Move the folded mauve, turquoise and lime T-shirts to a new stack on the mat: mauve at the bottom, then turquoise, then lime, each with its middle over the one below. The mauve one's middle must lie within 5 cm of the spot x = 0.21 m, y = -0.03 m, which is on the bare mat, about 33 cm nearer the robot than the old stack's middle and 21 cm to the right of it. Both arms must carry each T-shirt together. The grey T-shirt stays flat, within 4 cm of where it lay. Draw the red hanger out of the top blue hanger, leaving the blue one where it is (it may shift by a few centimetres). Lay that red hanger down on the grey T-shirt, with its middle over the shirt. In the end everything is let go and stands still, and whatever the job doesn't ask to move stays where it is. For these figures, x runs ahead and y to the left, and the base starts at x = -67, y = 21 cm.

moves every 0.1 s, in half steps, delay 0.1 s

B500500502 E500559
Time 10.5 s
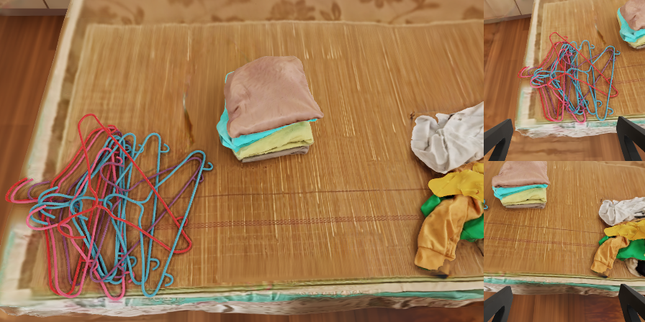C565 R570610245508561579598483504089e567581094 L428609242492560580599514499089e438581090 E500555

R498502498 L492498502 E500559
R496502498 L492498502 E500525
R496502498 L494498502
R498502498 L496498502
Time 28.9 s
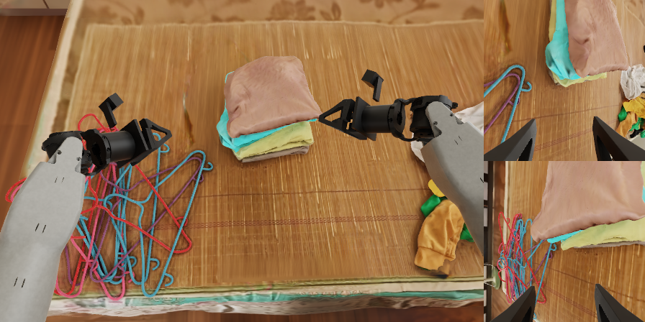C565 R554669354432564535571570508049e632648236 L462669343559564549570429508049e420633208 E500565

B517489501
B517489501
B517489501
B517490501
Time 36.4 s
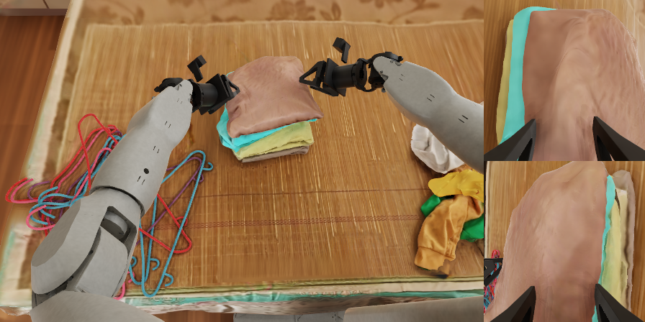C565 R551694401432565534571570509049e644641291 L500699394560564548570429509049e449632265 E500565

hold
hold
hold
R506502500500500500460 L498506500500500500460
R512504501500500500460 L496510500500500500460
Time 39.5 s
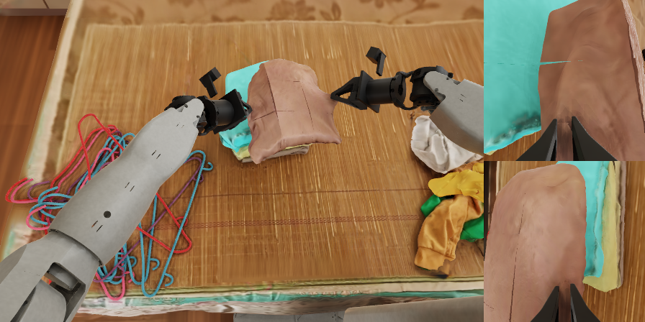C565 R564677374433565535571570509010e671641273 L511682366560564548570429508013e432625245 E500565

R551506369 L544498377
R550508373 L546498375500504500490e475488426
R532506416e545492431 L527504420e487498451
R531508418e541490429 L527504418
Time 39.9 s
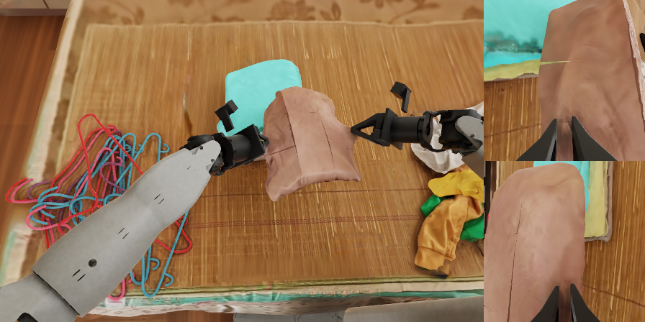C565 R573677351432564536571570508009e687638256 L521681344562563547569428506013e426621233 E500565

R523508447 L514506447
R527508424500502500492 L523498425
R524506443 L519498449
R535506426 L529500426
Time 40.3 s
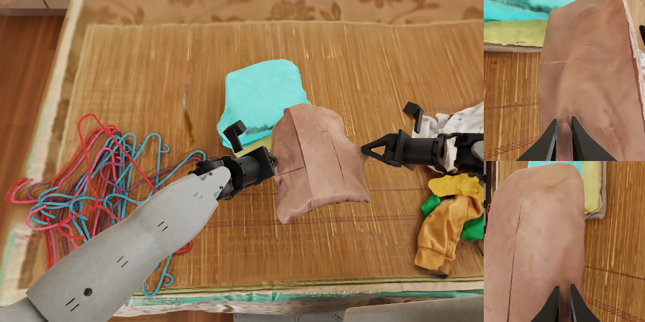C565 R577677339432564537570571508009e694635246 L526681332561563548569428506012e424620226 E500565

R522506443 L518506447
R533510428 L521506429498502502490
R523508447 L517504453
R533512430498502500492e537464448 L522504433e496498466
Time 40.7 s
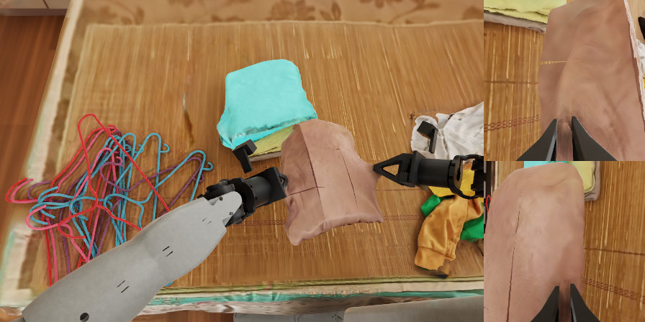C565 R582678327432563537570571508009e701629238 L530681320562563547569428506012e422618221 E500565

R521510449e523476461 L515506453e500502472
R524526439e525474458 L515524449
R529550432 L522540439
R523574447 L517564455
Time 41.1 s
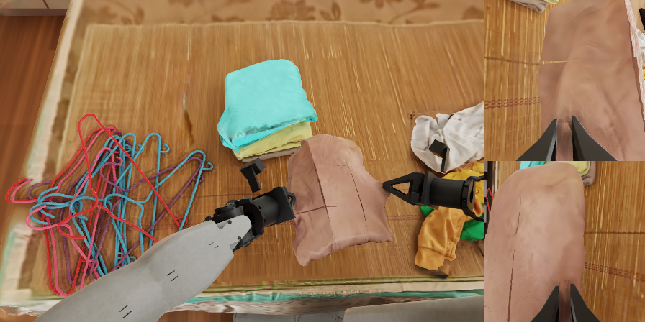C565 R586680317431562537569572508009e706624231 L534683311562564546570429506012e423619216 E500565

R518588467 L510580473
R509600489 L501594490
R506604498 L496598502
R500594502 L496592506
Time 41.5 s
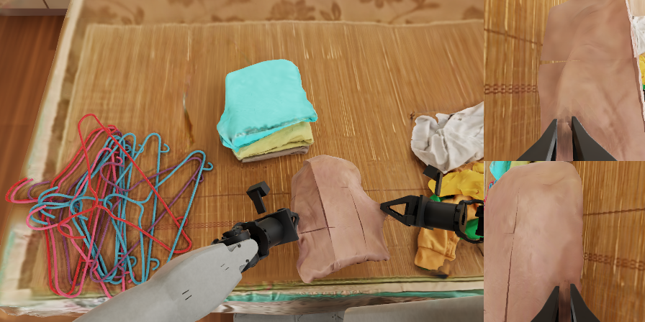C565 R589696311432563536570571508009e705625226 L537698304562563546569428506012e427624213 E500565

R502586504e463546484 L496584504e535546488
R502570504e467540484 L498566506e531538488
R500560502 L498556504
R502544498 L498540500
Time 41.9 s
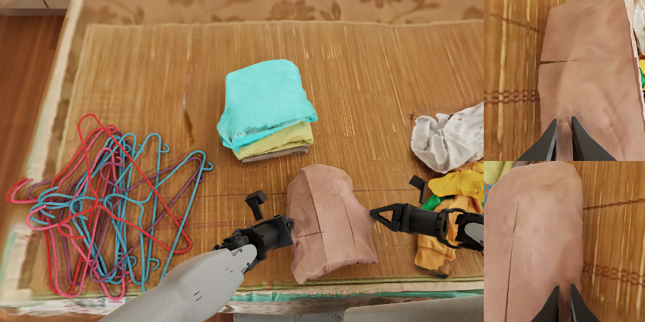C565 R588711311432563537570571507009e699633224 L537713305562563546569428506012e432631211 E500565

R502530500 L498528502
R500516504 L496516504
R500512502 L498510504
R500508502 L496506504
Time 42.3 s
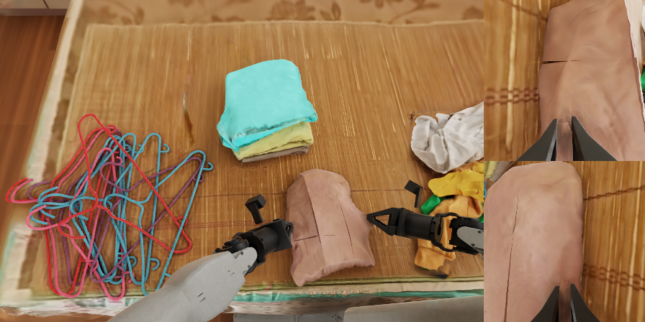C565 R589716310432564536570571507009e697635223 L537718304562564546569428506012e435634211 E500565

R500504502 L496502504
L498500504
L498500504
L496500504
L496500504
L498500504
L498502504
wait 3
R500502500500502500540 L498500502500502500538
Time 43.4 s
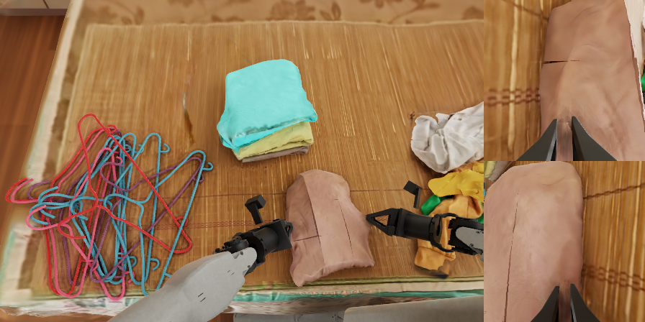C565 R589717310432564536570571506009e697635223 L537718305562564546569428506012e435634211 E500565

R500502500500502500540 L498502502500502500538
R498500500500500502534 L500502500500500500531
R490494497500500504513 L504506494498500500510
R492496497 L505506492
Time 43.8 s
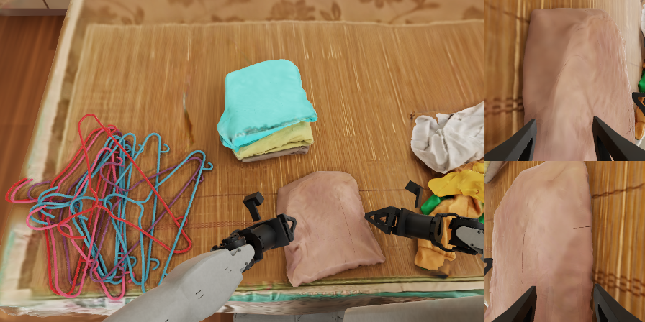C565 R590718311434565537571570506049e697635223 L536717306562563547569428505049e434633212 E500565

R494498498 L502504494
L500504496
L500504496
hold
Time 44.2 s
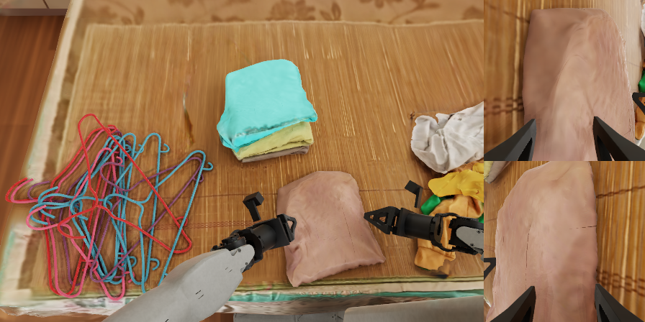C565 R590717311433564537571570506050e697635223 L536717306562563547569428505049e434633212 E500565

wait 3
R522474493 L479476489
R545448487 L457448479
R565430494 L439426486
R568430502 L430422503
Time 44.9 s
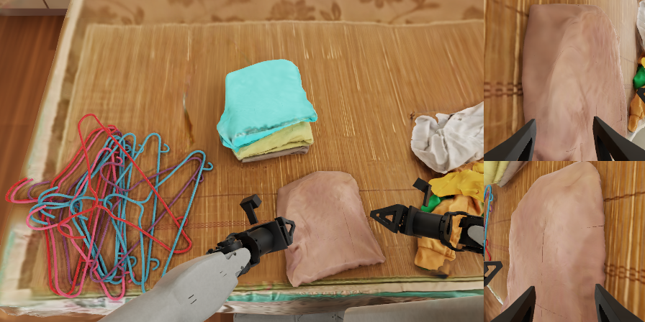C565 R593709310432563538570571506050e702629223 L533712303563563545569428506049e430628210 E500565

R557420520 L436412522
R550412529 L440404532
R535422548 L441414548
R522434562e509484523 L440428562e473452514
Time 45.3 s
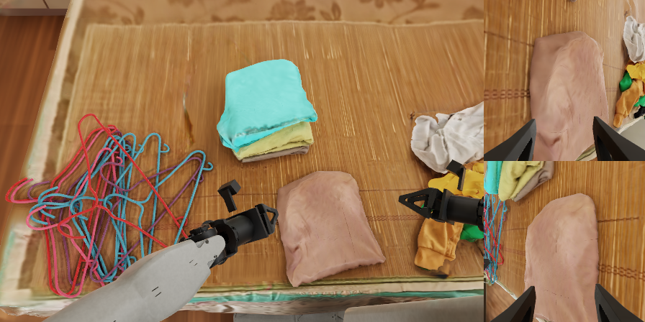C565 R604693316433564538570571505050e711617226 L520695307562564545569428507049e420613211 E500565

R495450582502496498500e480532529 L443448580e489482517
R468462590 L446468587502498502500
R448482595 L450492595
R457490567 L472496564
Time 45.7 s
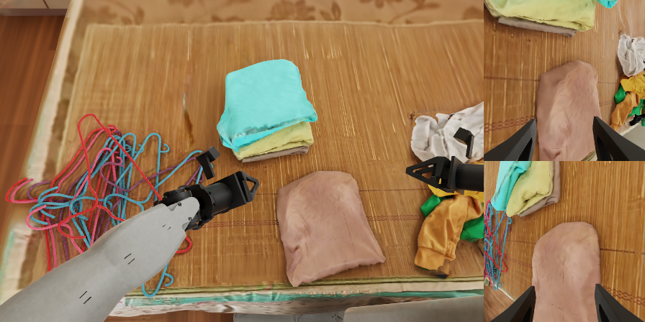C565 R605684331434565537572569506050e709619232 L509686322561565545570429506049e417609215 E500565

R453494571 L473498574504496498500
R465498548 L487498547
R457502573500498500500 L469502572
R441496598 L462504594
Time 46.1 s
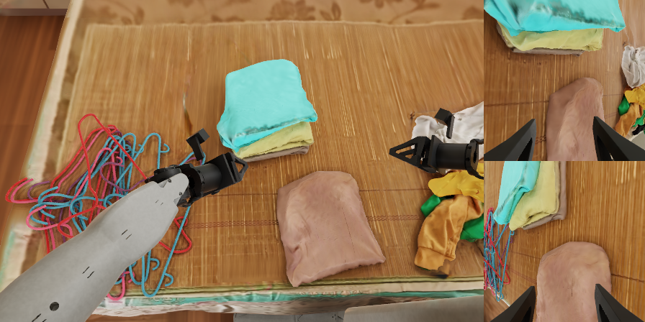C565 R598685342434566536572569506050e699630240 L504687332560565546570429507049e420614220 E500565

R426490623502496502500e402572592 L456500617502498498500
R415488629502496504500e395562601 L452496627504494498500e542558559
R415490629e395546607 L456496621e544552565
R417494631e396530615 L458500618
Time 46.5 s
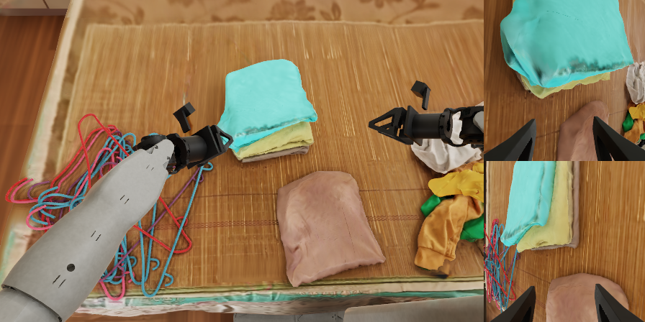C565 R587684362433565535571570507050e685640254 L494688353560565547570430508049e426622229 E500565

R419490631504496500500e400516616 L461502612
R421488629e402504616 L461500610502496498500
R431488612e415494603 L468498594
R440488594e430488588 L475496579
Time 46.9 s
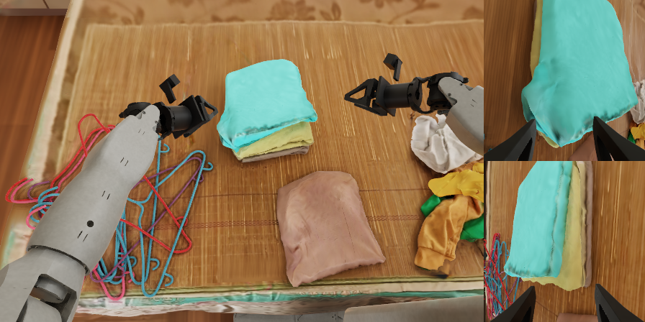C565 R575685382433565535571570507050e670643271 L485690373559565549570429509049e433627243 E500565

R458488563 L486498553e509490549
R478494537 L492498538e500482538
R491502513 L493494522
R502512502e503492510 L491486515
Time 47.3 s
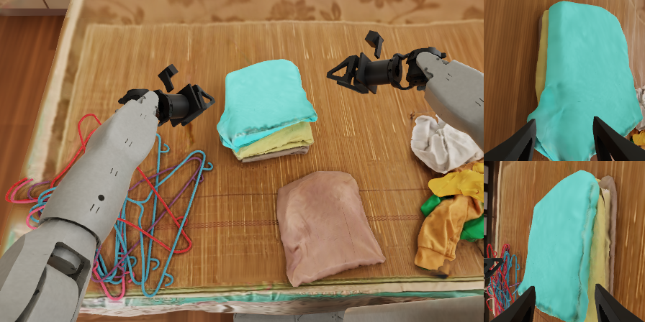C565 R565681394431563536569571509050e660641282 L484692380560565547570429509049e436627251 E500565

R500510496e508492507 L493492508
R502506498 L496494506
R504496506 L498496504
R504496506 L498498504
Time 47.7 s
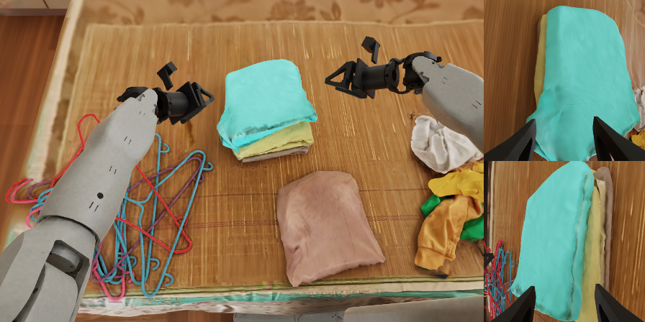C565 R565684392432565534571570509050e661641283 L483691381560564548570429509049e436627252 E500565

hold
hold
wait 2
R475528514 L523528520
R448554531 L543552541
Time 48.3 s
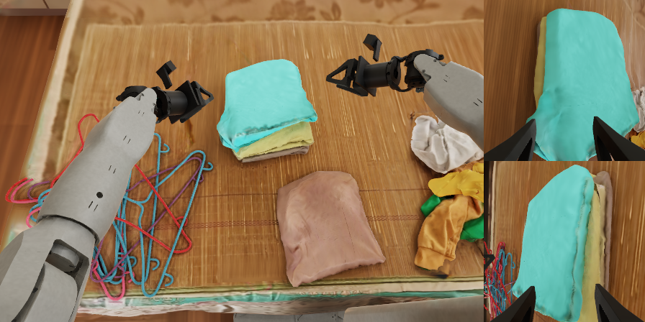C565 R566684394431564535570570509050e659640284 L482691382559564549570429509049e437627253 E500565

R437566538498498498500 L559562554
R412556526498494504500 L577566545
R424540525 L565552540
R444534526 L546542539e543508549
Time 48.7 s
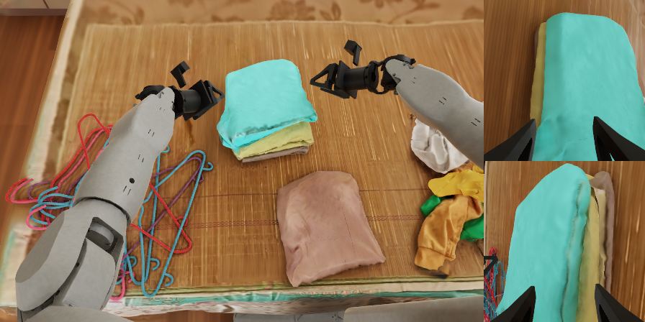C565 R556696400431564533570570509050e648641290 L491702391560564549569429509049e447632262 E500565

R459528519e458490527 L530530530e528500538
R473528514e470490522 L516522525
R485516511 L513508519
R489508509 L511510511
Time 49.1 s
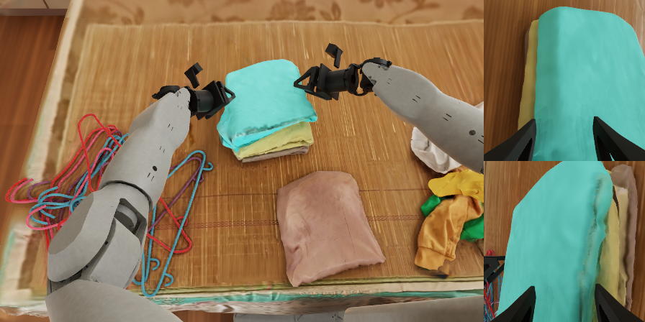C565 R548702403431564533570570510050e639639294 L497708396560564549569428509049e453633269 E500565

R492502503 L508508503
R494500502 L504508500
L506504498
R498504500 L504504498
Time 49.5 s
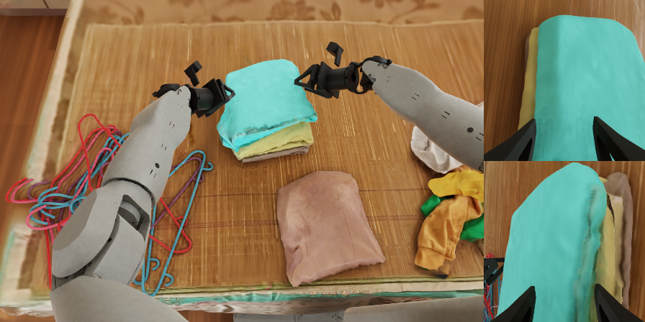C565 R549702405431564534570571509050e638639295 L497708397559564549569428509049e454633270 E500565

R498504500 L504506498
R496502500 L504504498
R494500498 L504504498
R496500498 L502504498
L500504498
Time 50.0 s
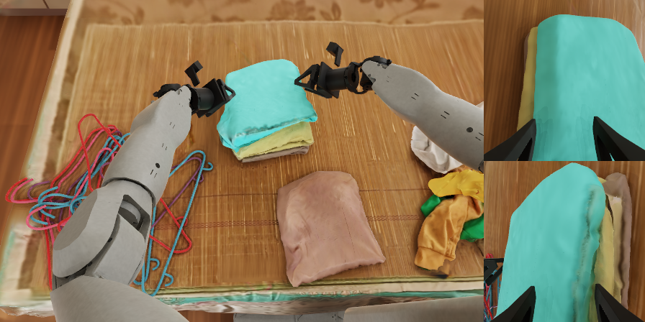C565 R549702405431564534570570509050e637639295 L497708397559564549569428509049e455634270 E500565

R502504500 L500504498
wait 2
R492506497 L506506500
R486512497 L512510501
R486510497 L512508503
R490506497 L506504500
R496502500
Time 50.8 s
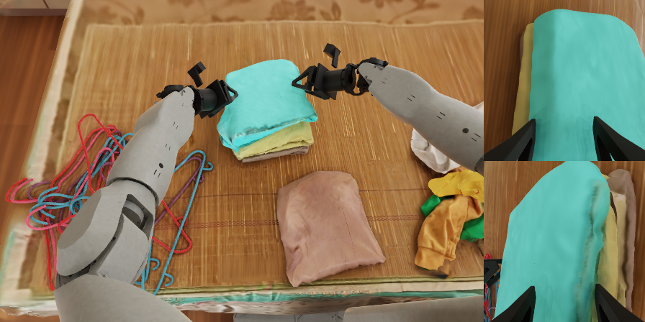C565 R547704404431565534571570509050e636639295 L499709397560564549569428509049e456634270 E500565

hold
hold
hold
R498500500500500500460 L500502500500498500460
R500500500500500500460 L500502500500500500460
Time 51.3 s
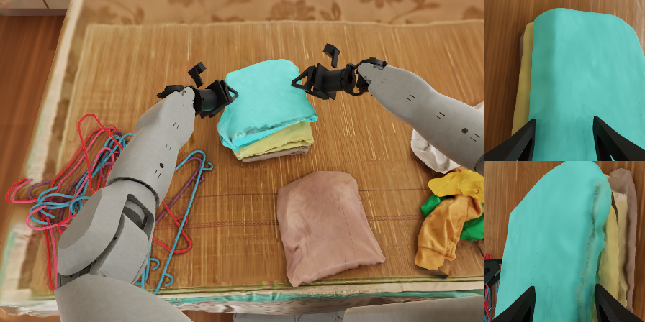C565 R547704404432565534571570509043e636639295 L499709397559564549570429509042e456634270 E500565

R498500500500500500464 L500502500500500500464
R490498495500500502484 L504500500500500500477
R492504493500500500491 L508500499500500500478
R494502496500498502491 L508498501500502498479
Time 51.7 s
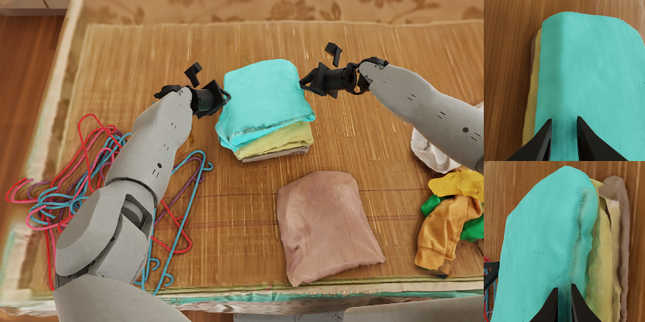C565 R548704406433565535571569509010e636639295 L496710398557565550571430510021e455634270 E500565

R494500498500498502491 L510498501500502498480
R496502496 L508498501500500498480
R496504496 L508502499
R496502496 L508500501
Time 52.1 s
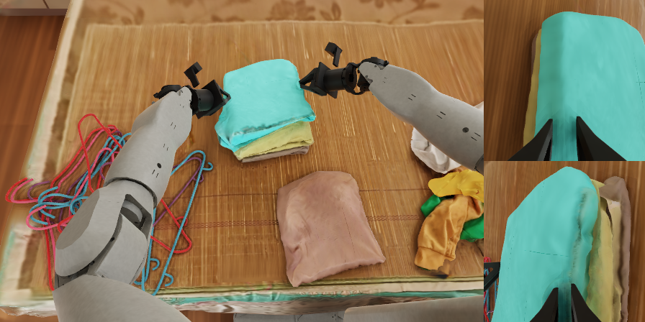C565 R548704406432564535571570509010e636639295 L496710398557565550571430510020e455634270 E500565

R496500498 L508498503
R496502498 L508498503
R496500498 L506498502
R496502496 L506500500
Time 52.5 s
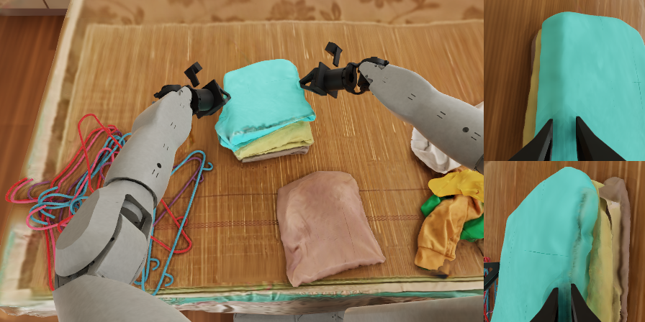C565 R548703406432565535571570509010e636639296 L496710398557565550571430510019e455634270 E500565

R496502498 L506500500
R496500498 L504500500
R496500498 L504500500
R496502498 L504500500
L504500500
L504500500
L504502500
L504502500
L504500500
R498468498 L504468500
R498436498 L504436500
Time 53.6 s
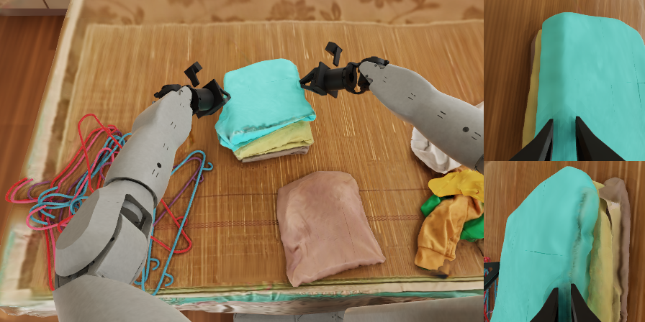C565 R548703406433565535572569509010e637639295 L496709398557565550571430511019e455634270 E500565

R503422488 L511424487
R505426482 L511424483
R519450455 L521442457
R529470432 L528458436502504498490
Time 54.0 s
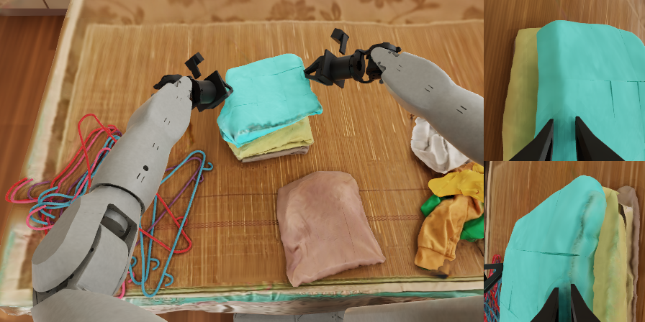C565 R549689404433565536572569510010e644639293 L499697395556566550571431511019e448632265 E500565

R542492405498502504492 L542476411e446490432
R550506387 L547492393e447490426
R554512375496502502492 L550498381498504498490
R557512373 L552498379
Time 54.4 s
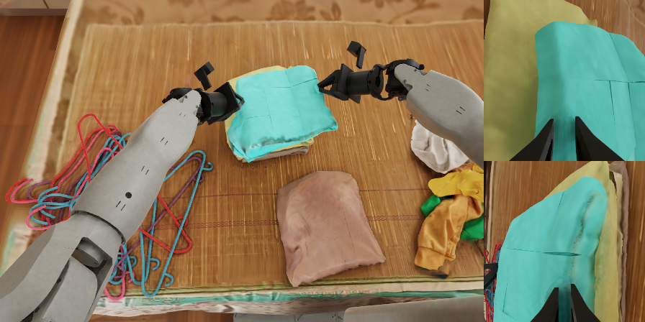C565 R557686387434565537572568509010e659642281 L507691379557565550571430509018e439630253 E500565

R556506377498504504492 L550498381
R556504377498504504492 L552496383500504498490
R556506377 L554496381e477500424
R556506375e579490397 L552496381e481500425
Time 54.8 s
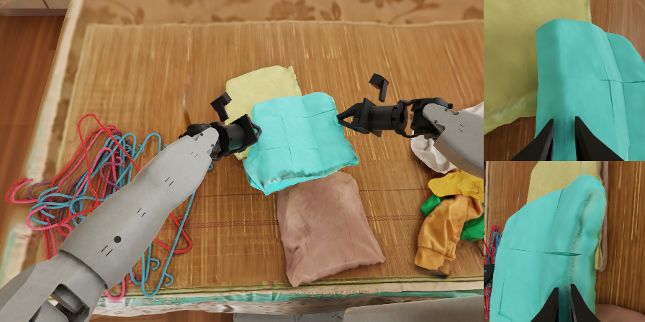C565 R568688364434566537573568508010e676642264 L517691357558565548571430509018e433629239 E500565

R558504378498502504492e575482395 L554500375500502498490
R559506370e579472393 L555502371
R561508362e587454396 L551508371498506500490
R546502405e563462428 L530510418498506502490
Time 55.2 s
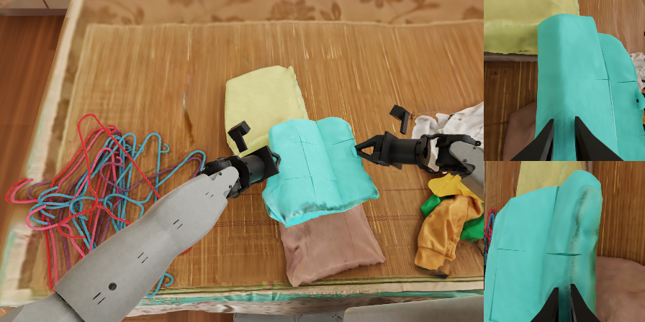C565 R577689343434566537573568507010e689639248 L529688336559563550570429507018e430628227 E500565

R546498411500504502492e563454434 L526512418
R530494448 L505512454e496500472
R530502444 L512514447e500502466
R534520434 L519536431
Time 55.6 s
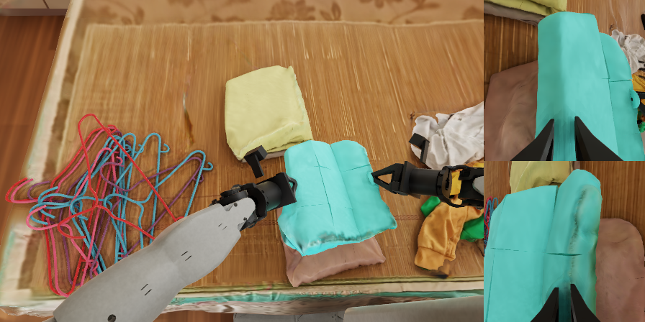C565 R584690327435566537572569506009e699632236 L536688322561563547570428506017e428627221 E500565

R534540434 L518550437
R530562442 L516566447
R516566473 L500574476
R508564495e481526479 L492574495
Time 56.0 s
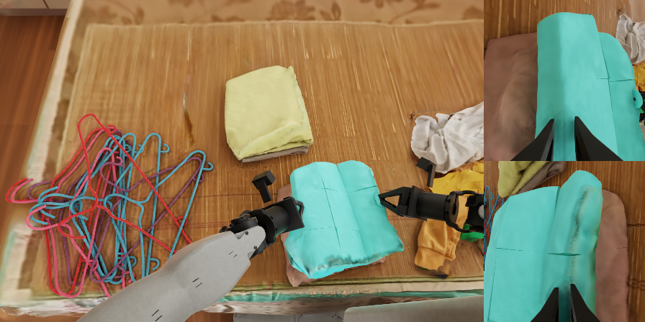C565 R589699316434566537572569506009e703628230 L540697310561564547570429506017e431630215 E500565

R502556504e477530484 L488566505
R500548502 L488558505
R500534498 L492542501
R500528494 L494532500e513514491
